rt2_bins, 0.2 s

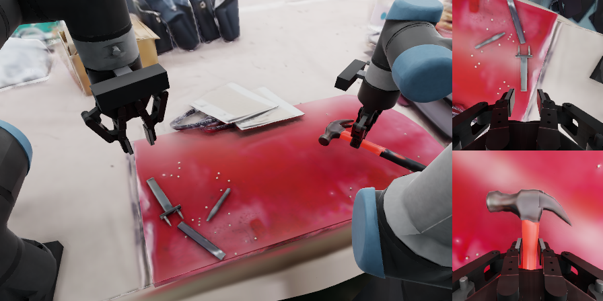R 327 -303 59, 0 1 -100, 79 -61 -1, 21. L 183 156 187, 0 0 -100, -59 81 0, 32. Camera -174 -13 534, 69 3 -72, 3 -100 -2

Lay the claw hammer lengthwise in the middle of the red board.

0 120 170 129 128 128 169 254 128 128 128 128 128 128 159
